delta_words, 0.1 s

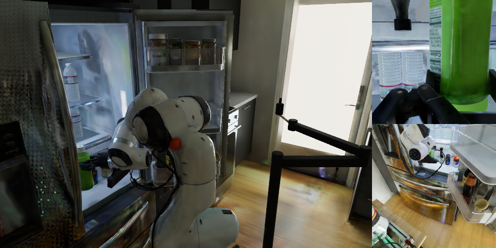R -459 564 1056, -91 22 34, -36 -2 -93, 59. Camera 789, 0 34 94, 100 0 0

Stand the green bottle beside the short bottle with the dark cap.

R left 34 down 22 away 7 tipaway 1 ccw 1 tipright 1 close 40
